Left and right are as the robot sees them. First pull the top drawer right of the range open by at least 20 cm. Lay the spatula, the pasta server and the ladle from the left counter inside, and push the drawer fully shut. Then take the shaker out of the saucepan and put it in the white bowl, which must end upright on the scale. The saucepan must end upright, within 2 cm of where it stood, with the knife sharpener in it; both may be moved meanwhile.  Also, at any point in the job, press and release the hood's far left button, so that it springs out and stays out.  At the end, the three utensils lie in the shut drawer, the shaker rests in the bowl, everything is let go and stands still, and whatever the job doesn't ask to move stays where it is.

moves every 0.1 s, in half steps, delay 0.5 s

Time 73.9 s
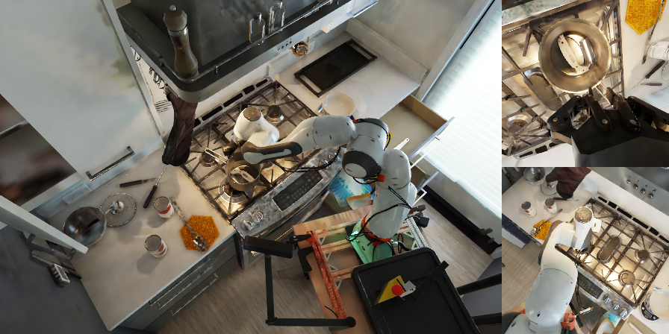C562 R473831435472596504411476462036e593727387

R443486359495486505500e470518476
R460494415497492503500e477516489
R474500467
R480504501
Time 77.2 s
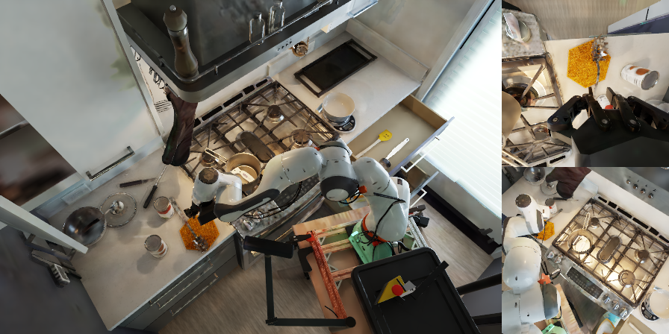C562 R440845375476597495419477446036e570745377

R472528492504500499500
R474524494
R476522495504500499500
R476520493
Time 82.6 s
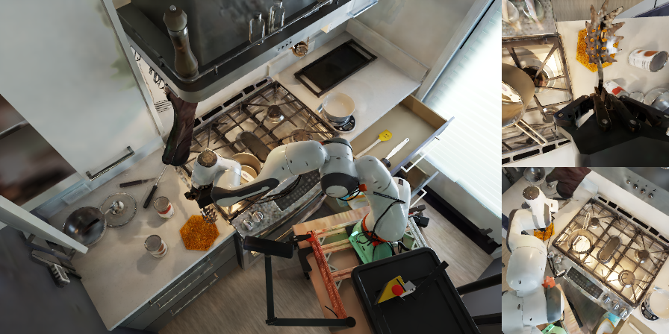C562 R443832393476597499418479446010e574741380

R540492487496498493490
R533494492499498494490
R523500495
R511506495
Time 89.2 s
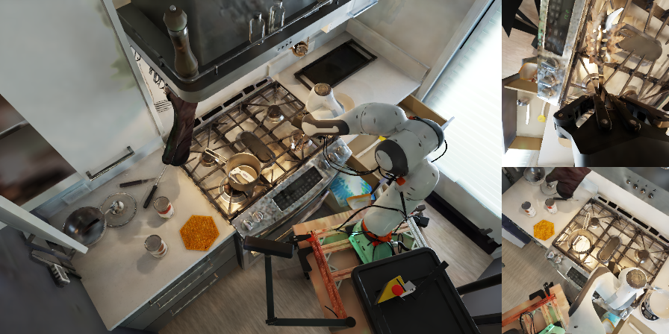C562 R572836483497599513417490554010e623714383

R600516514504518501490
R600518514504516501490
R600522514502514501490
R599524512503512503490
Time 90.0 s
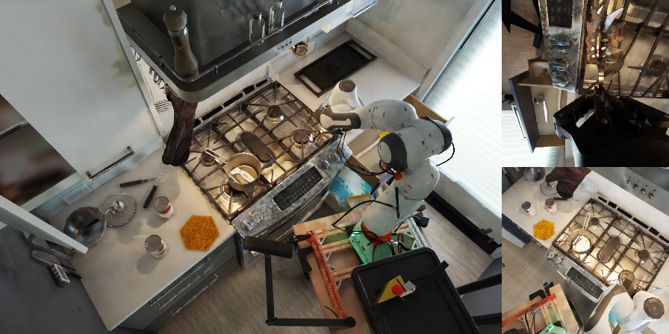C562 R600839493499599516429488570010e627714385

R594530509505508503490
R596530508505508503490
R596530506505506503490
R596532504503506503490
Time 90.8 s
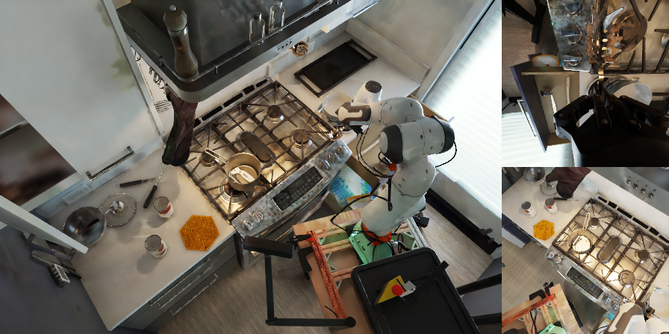C562 R629845499498598518436485576010e630715391

R598528516505504503490
R599528518504504501490
R597530520504506501490
R595532521502506501490
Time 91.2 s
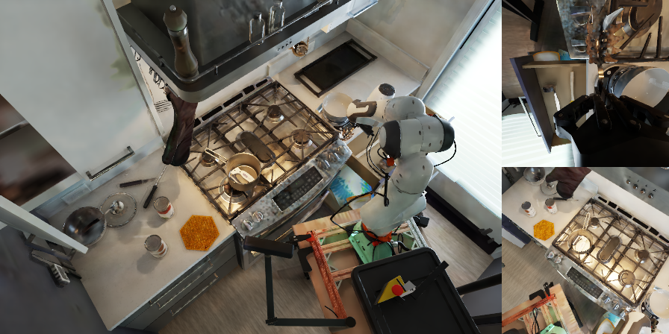C562 R643849500496598520439482577010e631717394

R593534521502506501490
R593540519503504503490
R591544520503504503490
R588548518503504503490
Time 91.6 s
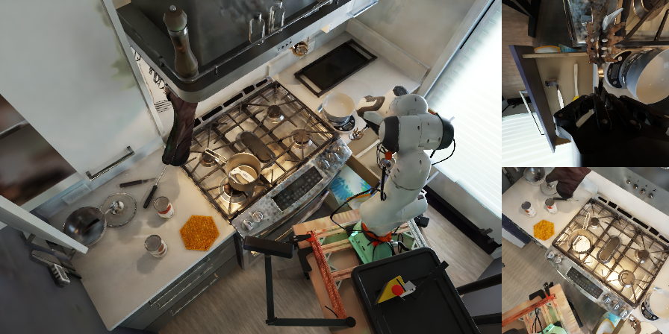C562 R658852502495598522441480578010e633719399

R582556518503504503490
R576564519
R574570520501504504490
R568578519
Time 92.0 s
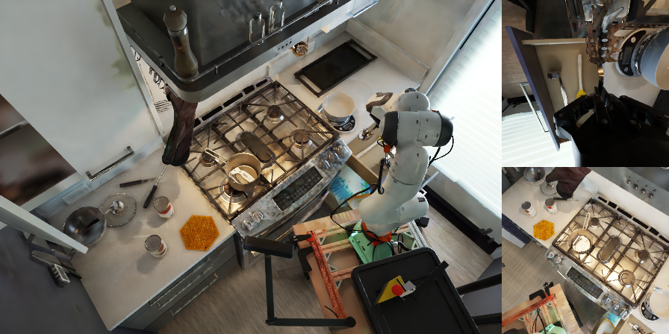C562 R672857504495597524444478579010e637723406

R562584520503504503490
R558588519
R550592519
R546596520
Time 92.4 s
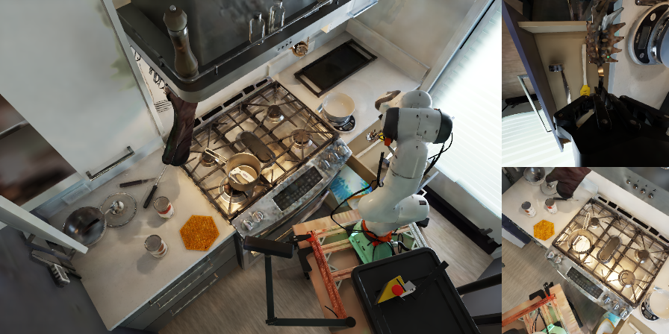C562 R684865506494597525445476580010e641729414

R541598519
R535600519
R531602517
R527602518504504499490
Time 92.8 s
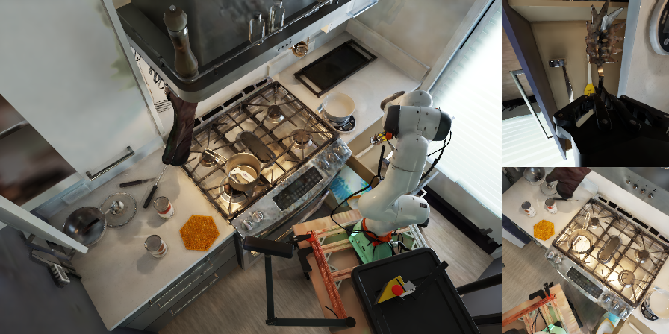C562 R692877507493597525447475581010e647737421

R524604517
R524604517
R524604517
R522602515
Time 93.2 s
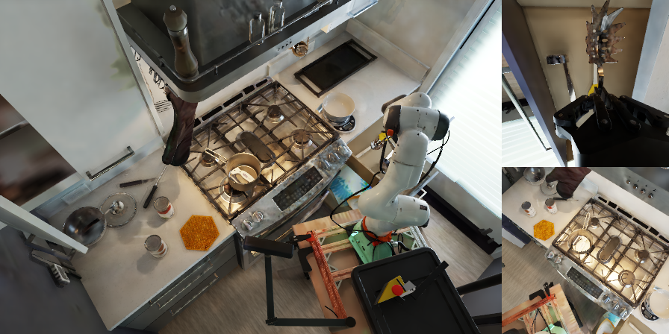C562 R696891509492597525447475581010e652747428

R518600514
R515580513
R513562511
R513538511
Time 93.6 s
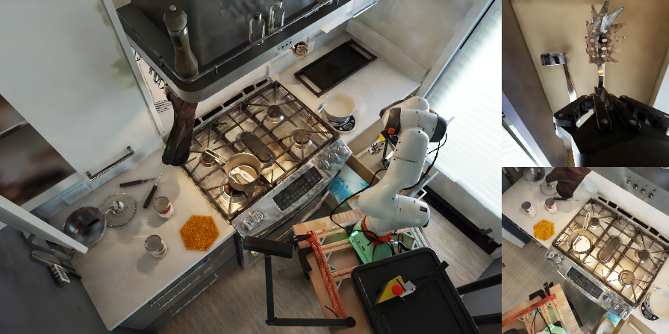C562 R697906509492596525447474581010e657758433

R513520511
R512508509503502497525
R510502506503502497525
R512454491501498498524
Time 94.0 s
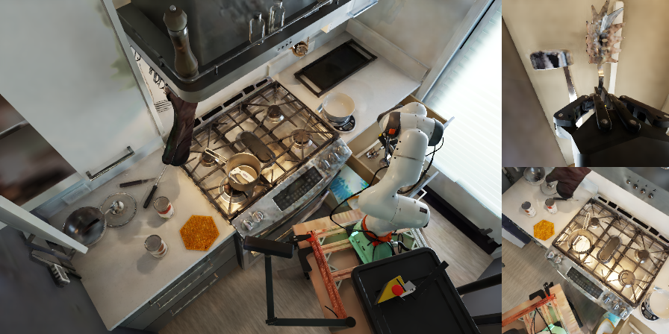C562 R698919510492597525447475581010e661768436

R514410474501494496515
R518376461503480493506
R515356443502466489500
R509364432500454490500
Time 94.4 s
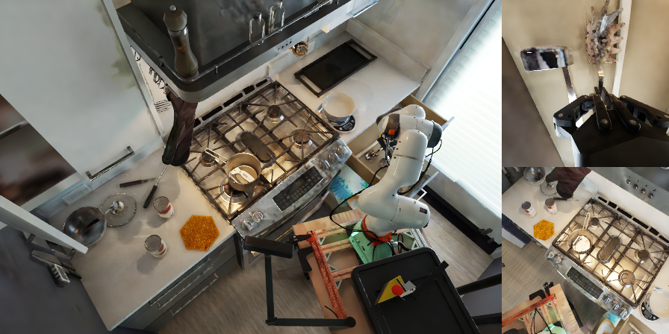C562 R699922511492596525447474581020e662771437

R501380426498448490500
R495404425498446490500
R492418430498444490500
R491428434498444490500
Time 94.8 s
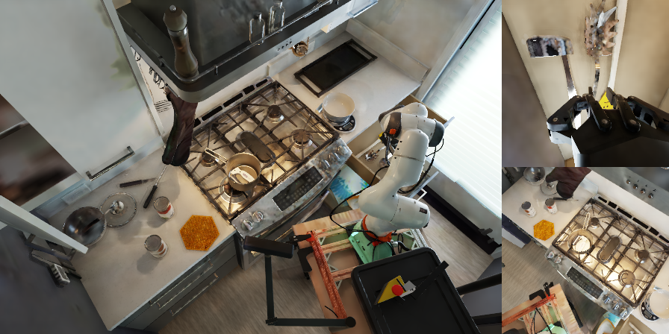C562 R702911512494596528441474576035e662764434

R490430439498444490500
R491430443498444490500
R489430443498444490500
R489430443498444492500
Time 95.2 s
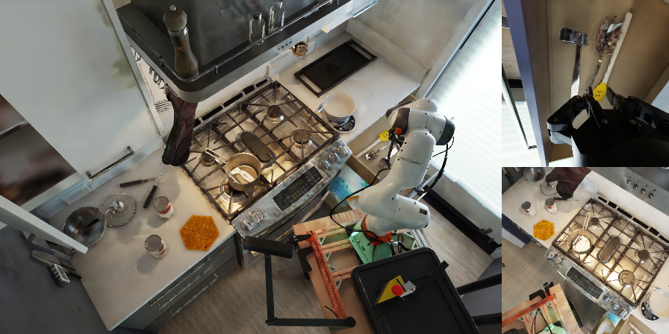C562 R705897507494596528422478559035e662751428

R491430443498444492500
R493430444500442490500
R493430444500442490500
R489446451499458494500
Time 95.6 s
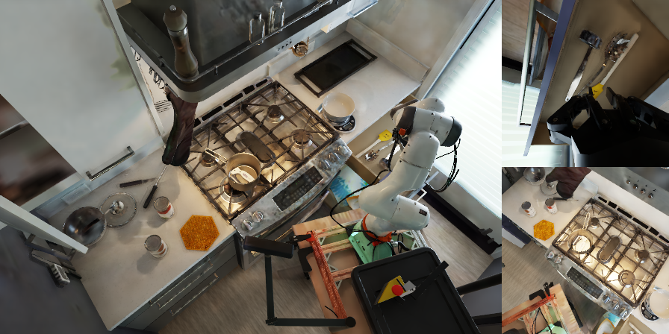C562 R707889502494596527408484535035e663744423

R484462459498476499500
R482478465496488501500
R482488467496492501500
R483490471496494501500
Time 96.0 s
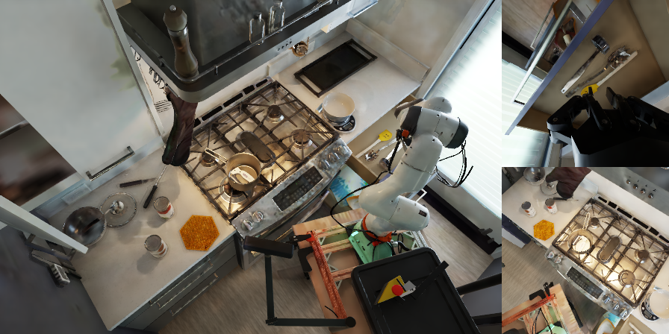C562 R708881499493596526401490508035e663738418

R485490473
R488488476
R492488483
R496490491
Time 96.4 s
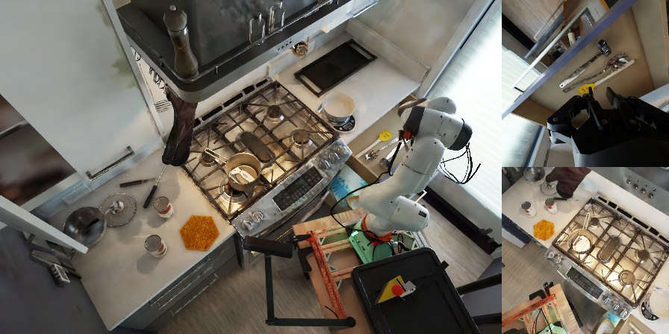C562 R708877497492596525400492499035e662735414

R499496496
hold
R501504504
R501506504
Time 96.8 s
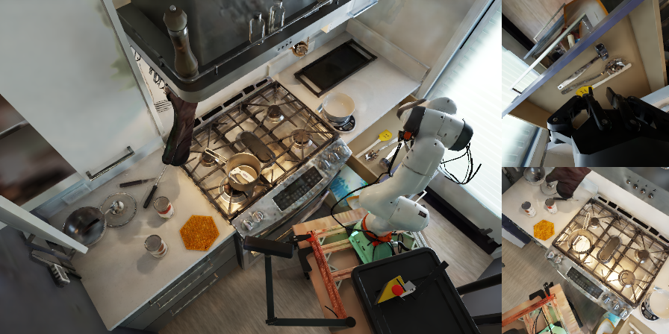C562 R706877494491597524400492497035e662734413

R503504505
R503504503
R503504503
R503504503
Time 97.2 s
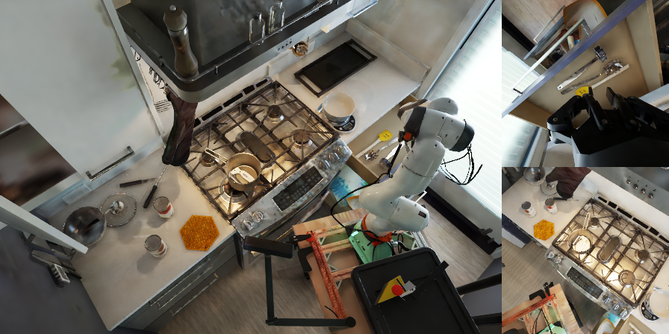C562 R706875493491597524400491497035e662733412

R503504503
R503504503
R523514482504490499465
R540522462508480500465
R553528445510472500469
R562532432514468499478
R560532431514464499488
R553530436516464498500
R549530439516462498500
R548530440516462500500
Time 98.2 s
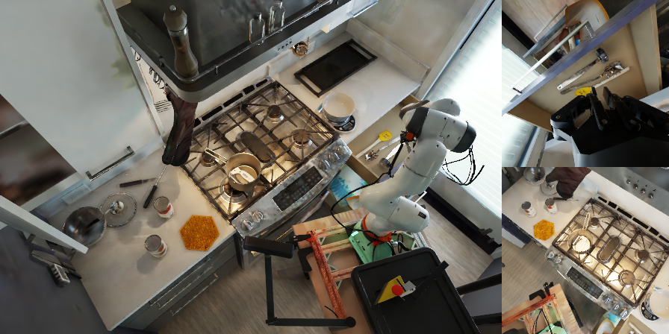C562 R710877489489596525401492490013e666733410

R546530442515462501500
R546534444516464500500
R550540449516464500500
R551544453516464500500
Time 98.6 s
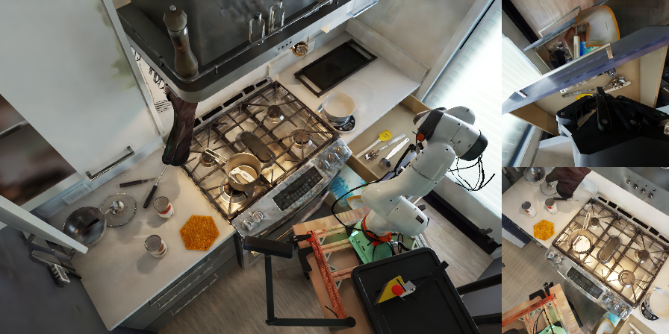C562 R720882478486595528404494472000e675735405

R544562467515470501500
R536580477512476499500
R528592487510480500500
R505596513508486500500
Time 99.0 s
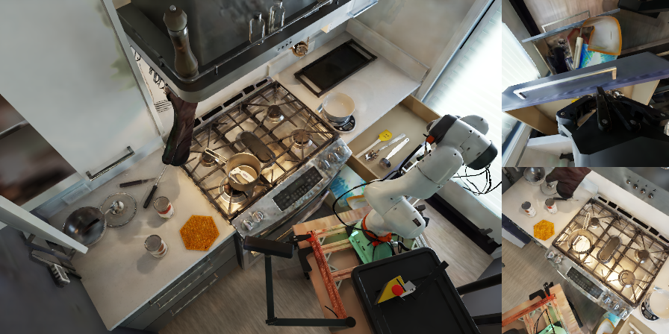C562 R727886467480593530411496455000e683737400

R492596535506490499500
R486584546505494497500
R484560553503498495500
R485538551503498493500
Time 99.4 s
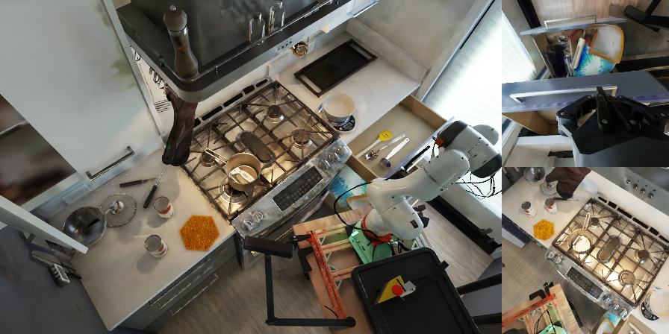C562 R732895460476591533417498444000e691743397

R487520548503500493500
R486510546501502494500
R474508557501502494500
R458506574501504494500
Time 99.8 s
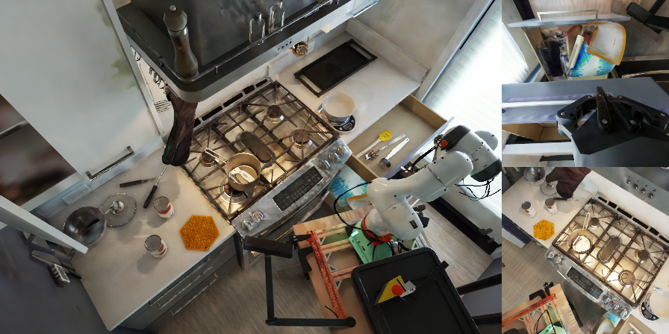C562 R729906463472590533419497441000e696751399

R446506586
R433504600
R426502607
R429502603
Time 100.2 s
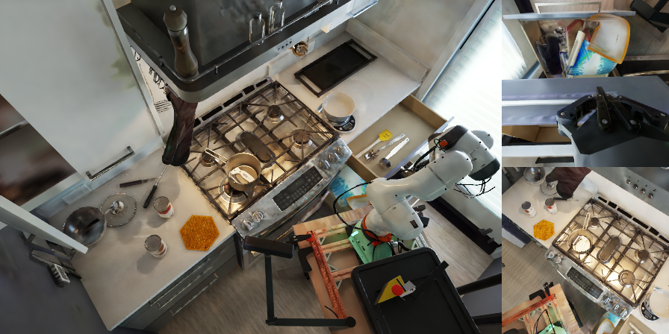C562 R726908468473590533420498439000e696754402

R429502603
R433502600
R439502590
R439502592
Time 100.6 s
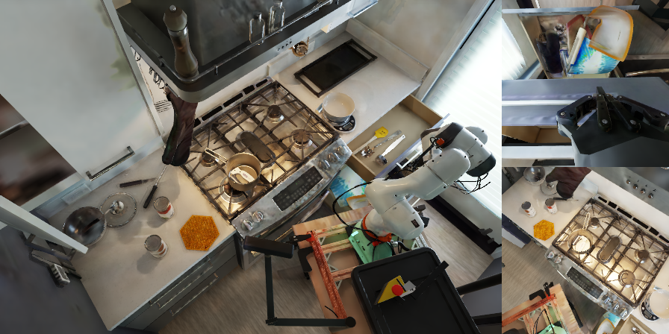C562 R720908477474591532420499439000e693755406

R437502593
R441502590
R438502595
R434502597
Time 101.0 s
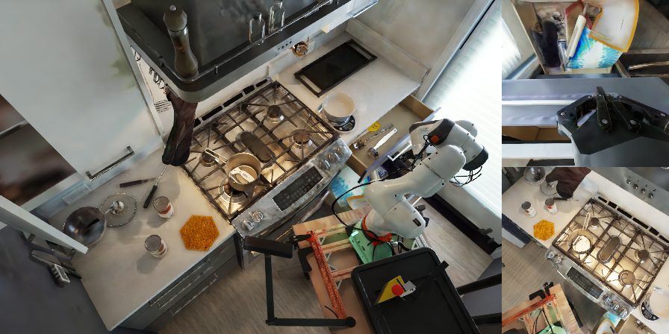C562 R710908488474591532421499439000e689756412

R438502595
R436502597
R434502597
R439502592
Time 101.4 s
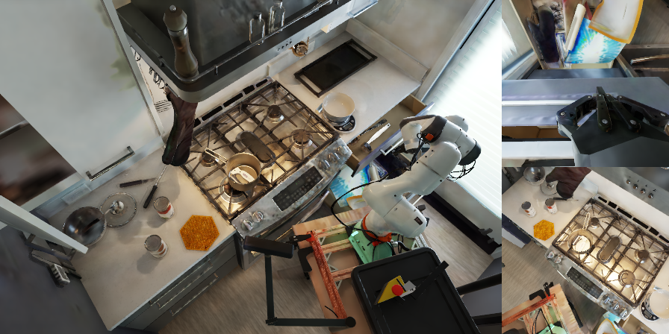C562 R702908498474591532420499440000e685758417

R438502595
R438502597
R441502592
R450502584
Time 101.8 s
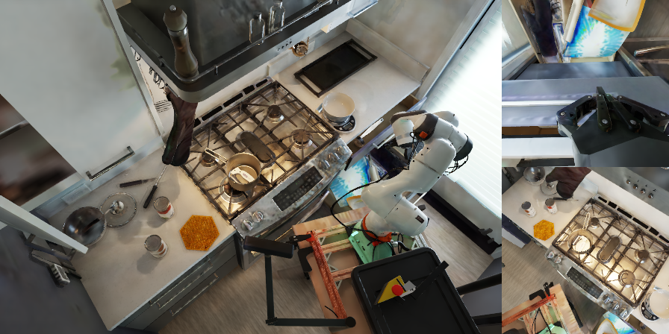C562 R693908509474591533420498440000e680761423

R456502574
R472504556
R485504541
R494504528
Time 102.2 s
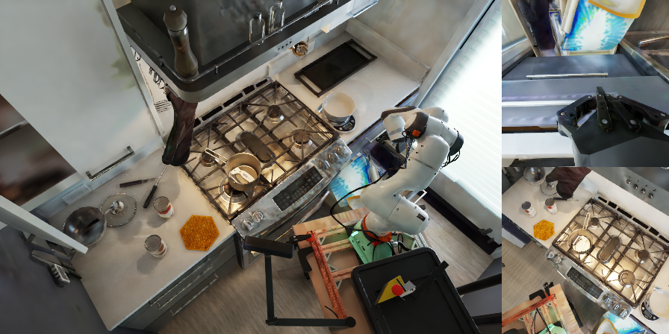C562 R684908519474591533420499440000e675763428

R499504521
R500506518
R496506519
R514474497
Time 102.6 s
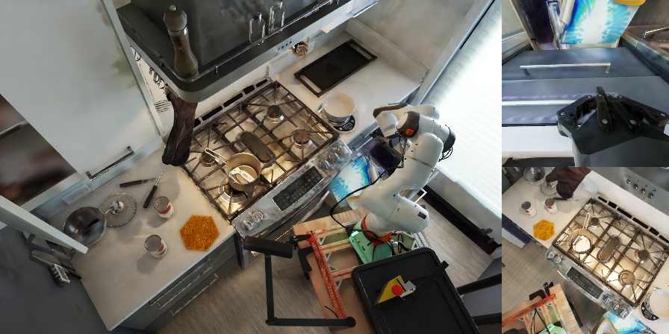C562 R678908527474591534420499440000e671766431

R531442472
R531402458496504499500
R524370443489506498500
R503350436484508500500
